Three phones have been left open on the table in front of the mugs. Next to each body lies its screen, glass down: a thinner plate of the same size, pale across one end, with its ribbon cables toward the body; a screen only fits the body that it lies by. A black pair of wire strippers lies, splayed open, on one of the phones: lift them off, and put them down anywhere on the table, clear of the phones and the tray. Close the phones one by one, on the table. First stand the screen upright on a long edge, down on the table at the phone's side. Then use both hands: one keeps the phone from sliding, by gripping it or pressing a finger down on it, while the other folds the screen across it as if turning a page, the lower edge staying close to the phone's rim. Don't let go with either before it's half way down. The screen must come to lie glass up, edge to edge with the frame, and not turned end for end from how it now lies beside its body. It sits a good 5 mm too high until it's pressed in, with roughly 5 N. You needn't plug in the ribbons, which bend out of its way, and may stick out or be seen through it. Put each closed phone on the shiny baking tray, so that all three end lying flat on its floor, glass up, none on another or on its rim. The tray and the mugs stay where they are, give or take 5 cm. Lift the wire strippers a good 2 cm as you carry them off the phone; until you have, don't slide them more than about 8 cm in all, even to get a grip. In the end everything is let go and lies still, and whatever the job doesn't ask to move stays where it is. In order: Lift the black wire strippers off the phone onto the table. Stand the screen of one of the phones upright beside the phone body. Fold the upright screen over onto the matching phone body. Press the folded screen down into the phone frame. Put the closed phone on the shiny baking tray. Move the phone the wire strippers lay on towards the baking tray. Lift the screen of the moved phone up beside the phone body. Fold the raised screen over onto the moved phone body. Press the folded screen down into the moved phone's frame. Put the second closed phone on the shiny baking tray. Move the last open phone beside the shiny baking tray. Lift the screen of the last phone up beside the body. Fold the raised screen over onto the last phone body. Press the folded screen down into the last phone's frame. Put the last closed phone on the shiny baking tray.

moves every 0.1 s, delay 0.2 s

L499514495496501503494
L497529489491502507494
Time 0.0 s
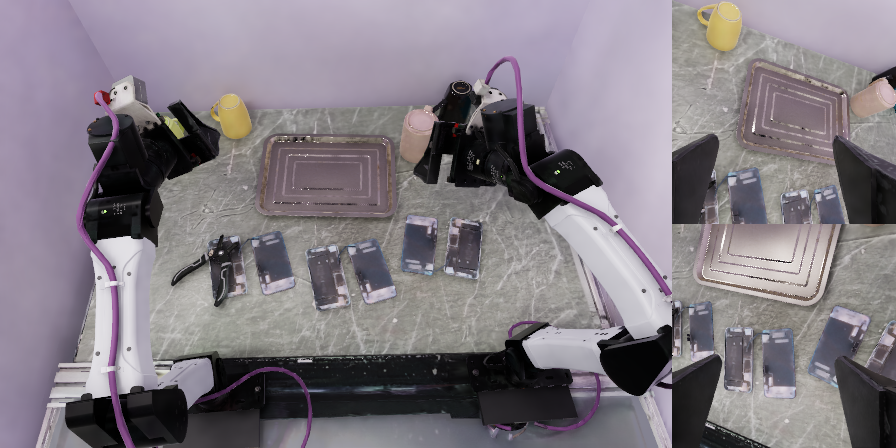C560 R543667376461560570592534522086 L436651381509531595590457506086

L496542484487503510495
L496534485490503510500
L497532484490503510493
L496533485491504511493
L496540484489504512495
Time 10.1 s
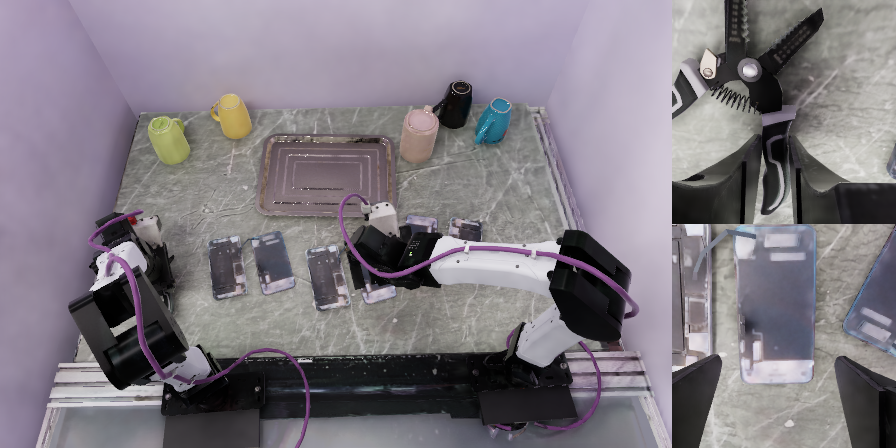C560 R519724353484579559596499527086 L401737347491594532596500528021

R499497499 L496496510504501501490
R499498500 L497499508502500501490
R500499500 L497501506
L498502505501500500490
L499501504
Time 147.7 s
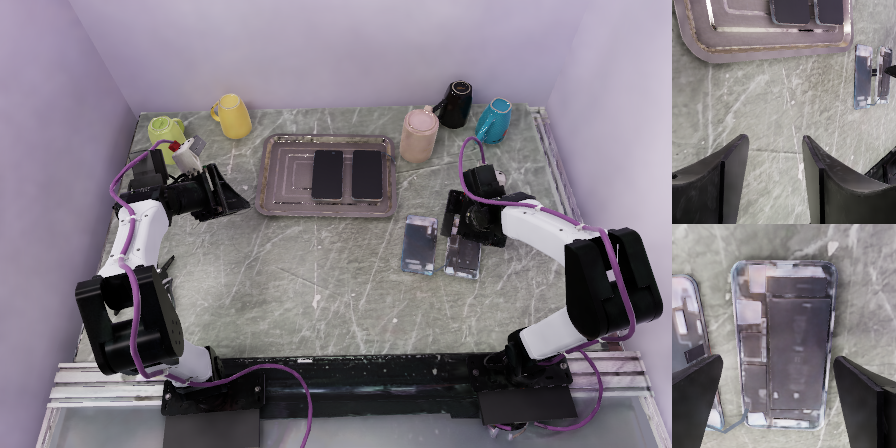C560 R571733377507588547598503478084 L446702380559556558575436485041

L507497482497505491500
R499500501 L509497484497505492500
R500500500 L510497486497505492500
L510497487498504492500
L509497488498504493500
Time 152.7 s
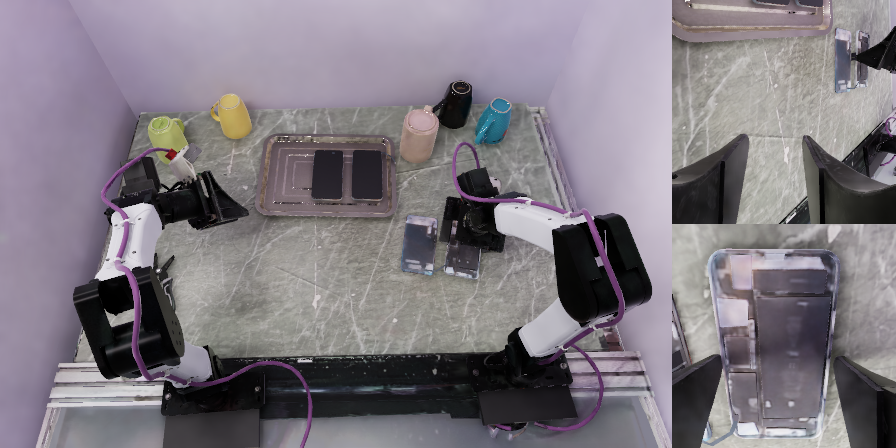C560 R572739376510591540598499478081 L447701374567551554568429483041

R501500499500500500460
R501500500500500500460
R499489503504500501490
R498478507508500502490
R497469509512500503490
R497461512515501504490
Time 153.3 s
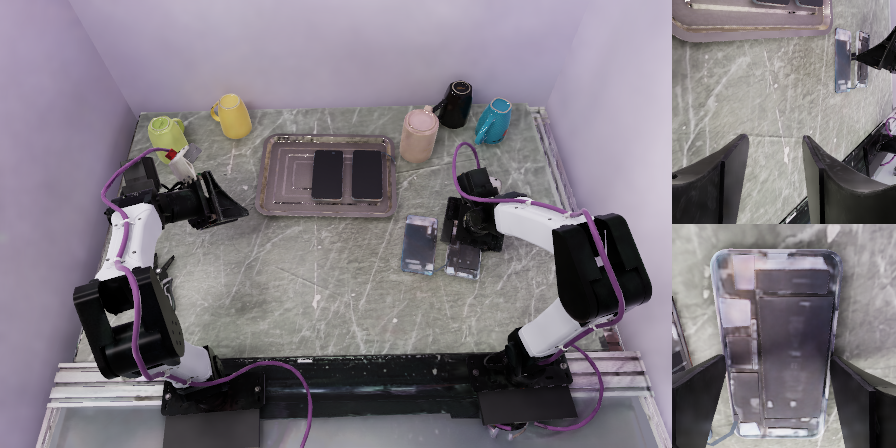C560 R572738376510591540597499478078 L447701374567551554568429483041

R498458511516505505490
R499461507514509505490
R485471502509511504490
R470479499506511503490
R467485500503508502490
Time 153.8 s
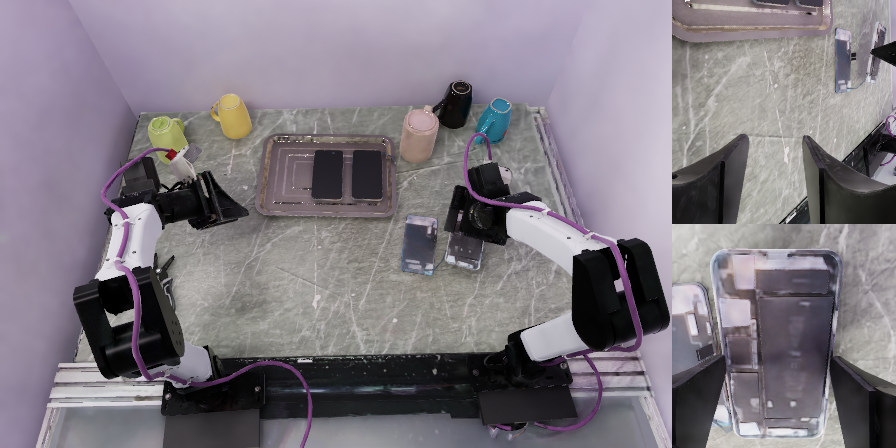C560 R572728378509585552596506473078 L447701374567551554568429483041

R464490499502508503490
R466496497500509502490
R464499495499508501490
R457498494499507502490
R457497495499508502490
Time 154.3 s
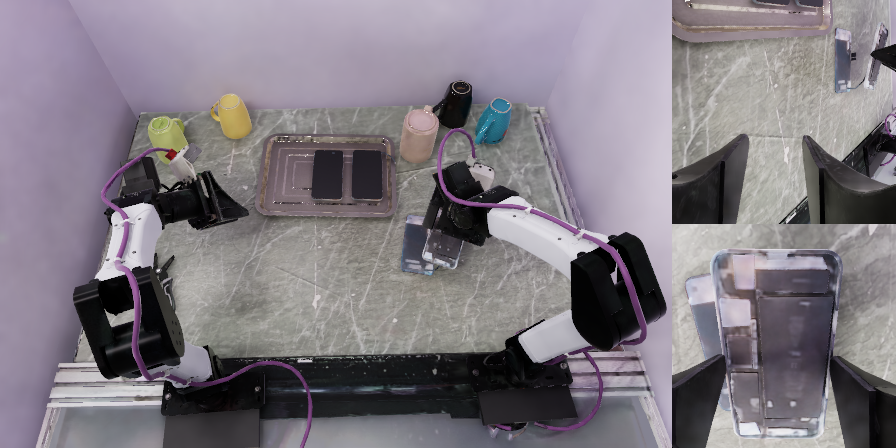C560 R558724377510584553594508468078 L447701374567551554568429483041

R461497495500508502490
R461497494499508502490
R461498493499508502490
R462498493499508501490
R461498493499508501490
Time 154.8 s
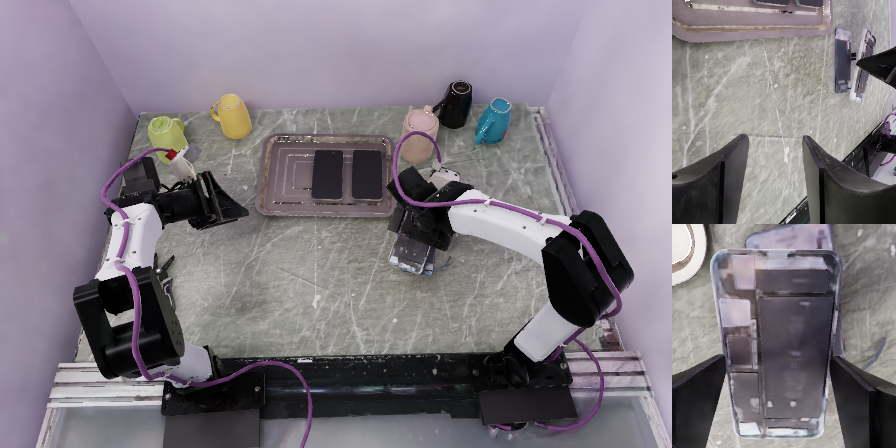C560 R539724374510586550593510464078 L447701374567551554568429483041

R462498491498508500490
R464498492498507500490
R464499491498507500490
R464499490498507500490
R466499490498507499490
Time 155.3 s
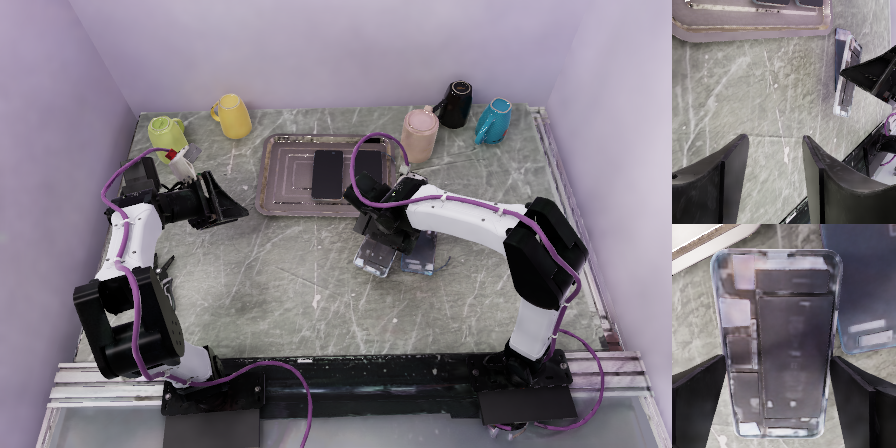C560 R521724371511588547590511459078 L447701374567551554568429483041

R465500491498506500490
R465500491497505500490
R465500491497504500490
R468509491496503498490
R473517489495502497490
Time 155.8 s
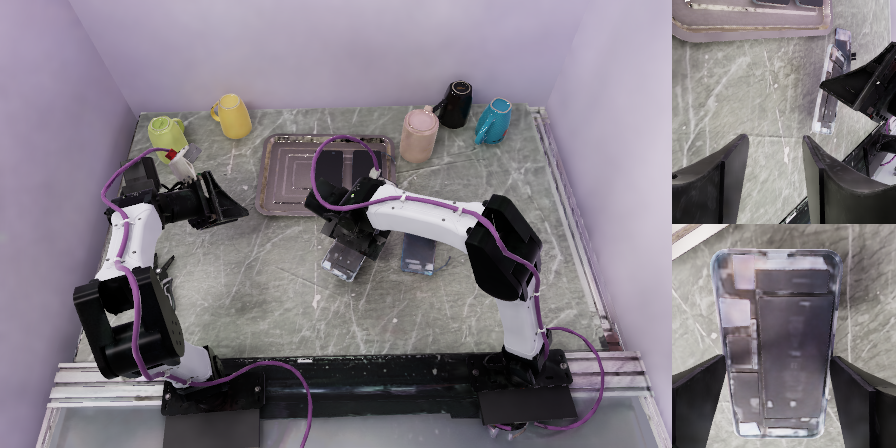C560 R504724369511589544588512454078 L447701374567551554568429483041

R486518489495501496490
R498521490494501494490
R504518492495501495490
R505515494495501495490
R504512494496500496490
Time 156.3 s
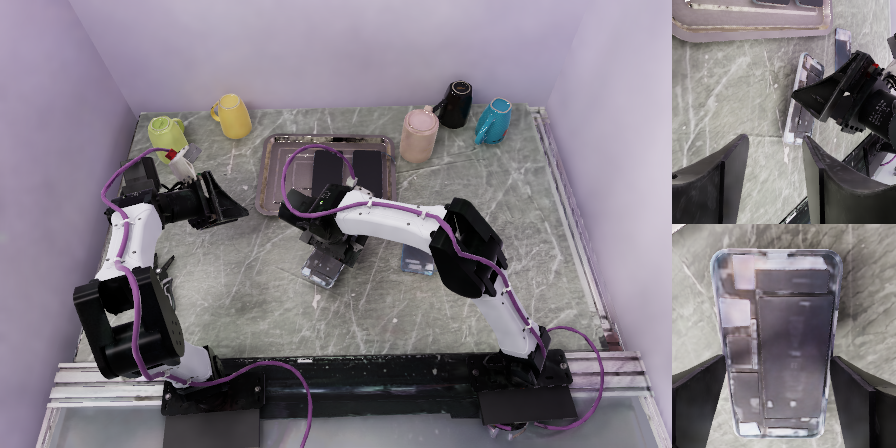C560 R495731367514590542588508453078 L447701374567551554568429483041

R504510495496500497490
R504509495496500497490
R505508495496499498490
R504507495497499498490
R505508495497499498490
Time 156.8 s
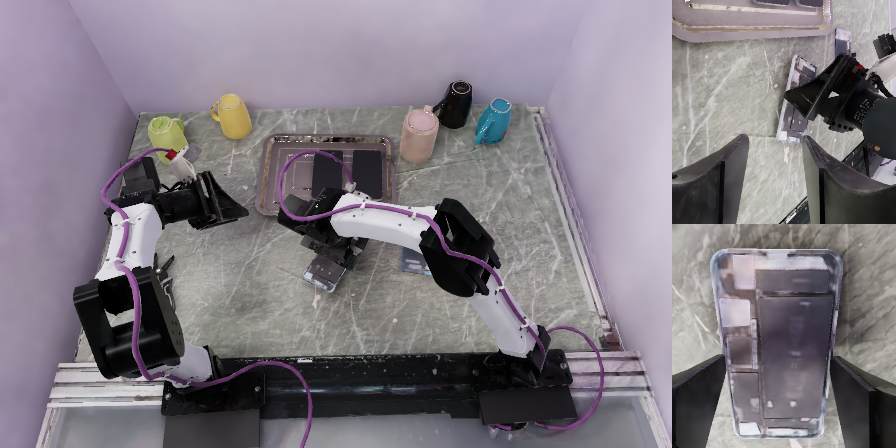C560 R496735367517590539588504452078 L447701374567551554568429483041

R506510494496499497490
R508512495496499496490
R508513494496498496490
R507510494496498497490
R506507494496498497490
R506506494497498498490
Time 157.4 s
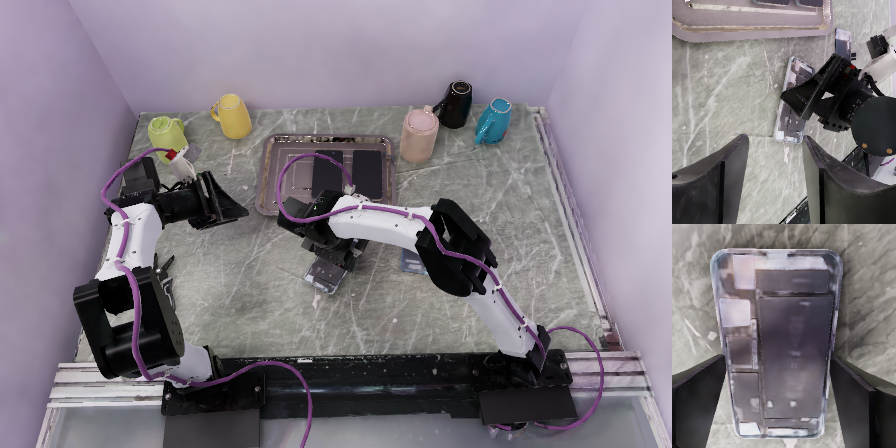C560 R496738367519590538588502452078 L447701374567551554568429483041

R506506494497498498490
R506506495497498497490
R506505495497498497490
R505504496498499498490
R504503497
R504503498
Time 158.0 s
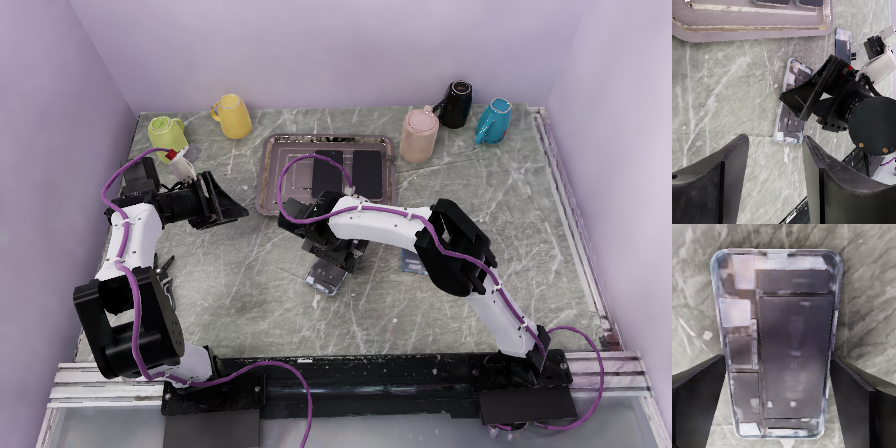C560 R496738366519591537588501453078 L447701374567551554568429483041

R504503497
R504503498
R503503498499500499514
R503503498499500499508
R503502498499500499508
hold
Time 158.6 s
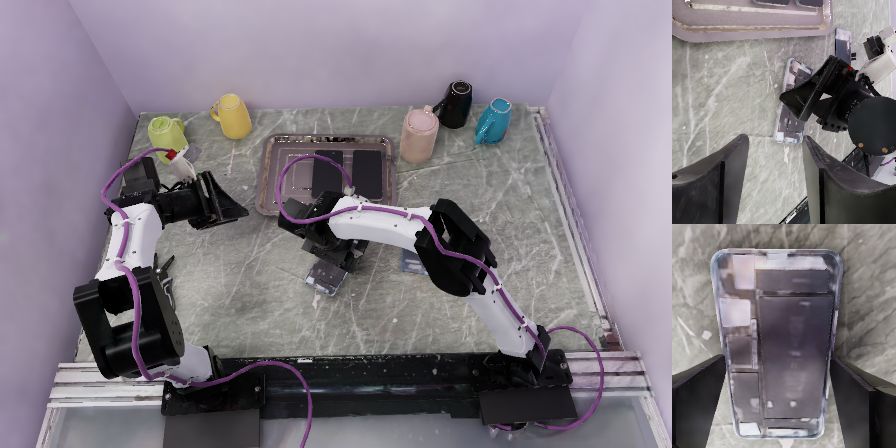C560 R497739366519591537588501453081 L447701374567551554568429483041

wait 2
R493485503502500505500
R486472506505500509500
R479459509507500513500
R478455510508500514500
R478453510508500514500 L507488506501497501500
R480454510508500514500 L514476512502495501500
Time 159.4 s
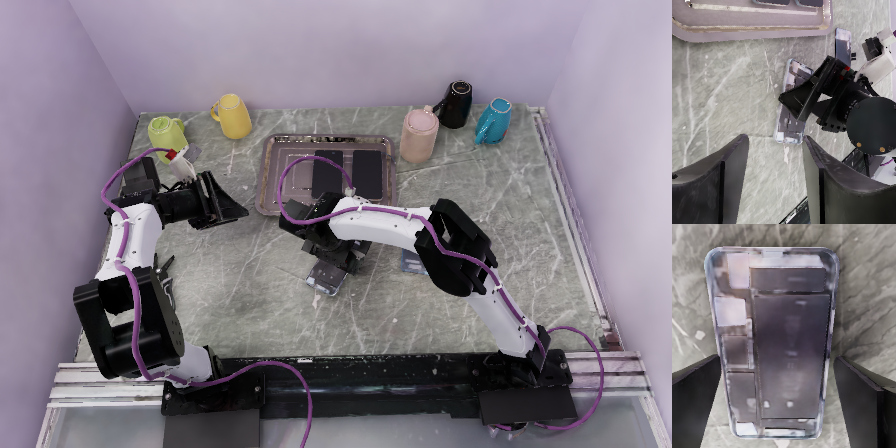C560 R497738365518591537588501453084 L447701374567551554568429483041

R481457509507500513500 L520466518503493502500
R485458507507499511500 L531467520507495502500
R487458506506498510500 L537470522510496502500
R488461506506498509500 L530477519510496501500
R491455512507496509500 L528495510506497500500
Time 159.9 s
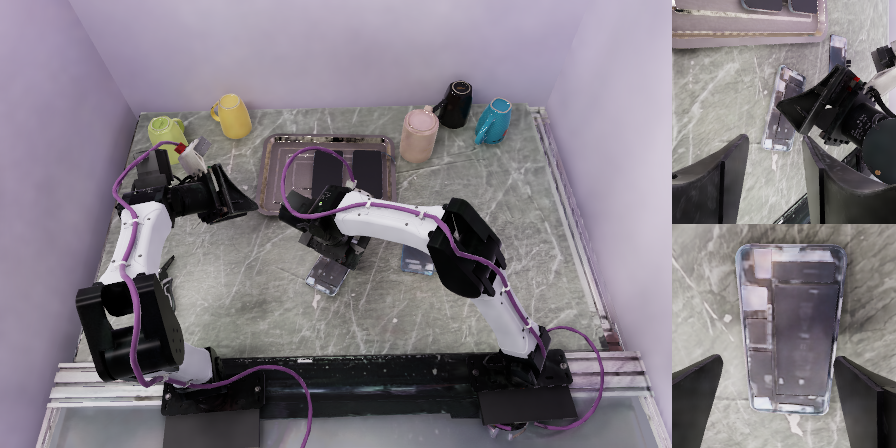C560 R495731366513591539588508454084 L454698377565553555569429486041

R494449518509494510500 L524512502501498499500
R496444523510493510500 L526522496498499499500
R508449530512493510500 L520513498
R518459533512492509500 L512502502
R527472534513492506500 L503494506503498499500
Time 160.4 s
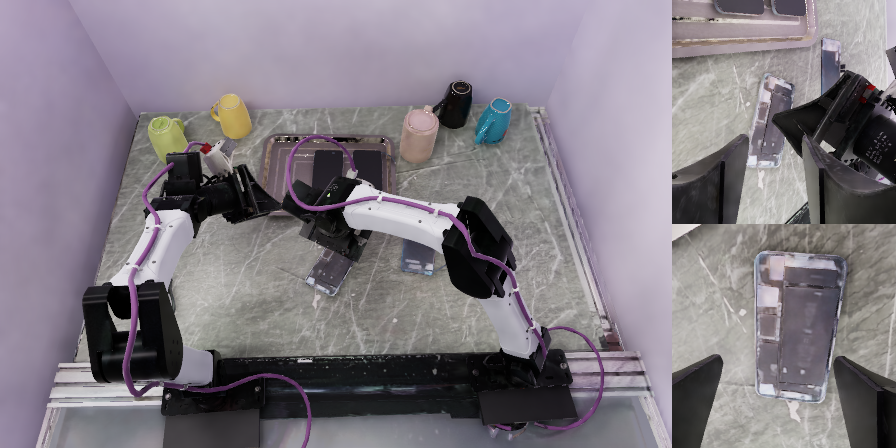C560 R496723369507590543590512459084 L465702377566553554569429485041

R531478533512491505500 L501494505503499500500
R529479534512490505500 L501495503
R526477532512489505500 L501495502
R525476533512489506500 L501495502
R525476533513489505500 L501495502
